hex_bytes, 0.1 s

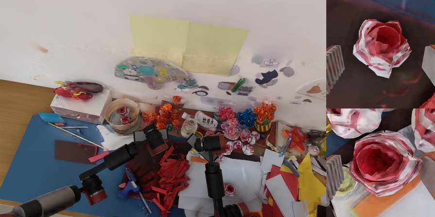R 207 1171 382, 22 95 22, 70 0 -71, 58. L -32 1160 428, 0 98 21, 100 -2 9, 61. Camera 1258, 1 89 46, 100 -2 0

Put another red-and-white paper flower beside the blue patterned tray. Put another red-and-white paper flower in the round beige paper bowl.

7F18058588008008002897FE7ED8678008008001FC
